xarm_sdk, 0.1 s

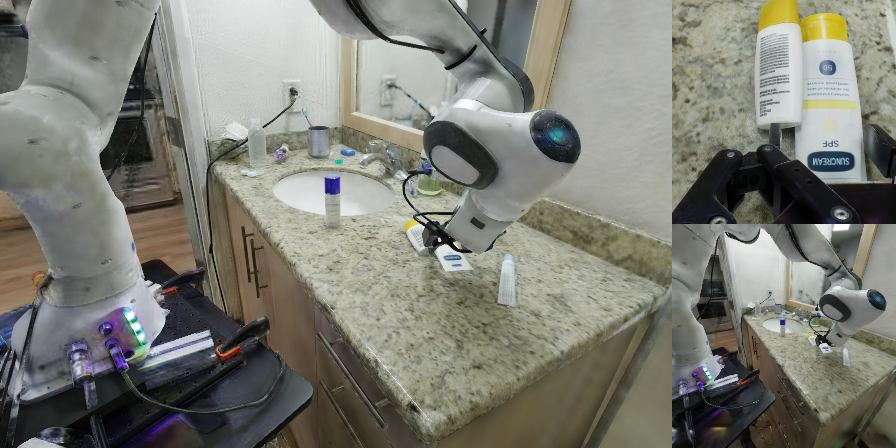R 519 -318 26, 39 49 -78, 77 -64 -2, 65. Camera -92 -594 388, 65 62 -44, 69 -72 0
arm.set_servo_cartesian([519.0, -317.5, 26.2, -178.5, -38.8, 49.5])
arm.set_gripper_position(632)

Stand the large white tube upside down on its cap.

arm.set_servo_cartesian([539.8, -304.4, 17.1, -179.8, -37.7, 50.4])
arm.set_gripper_position(637)
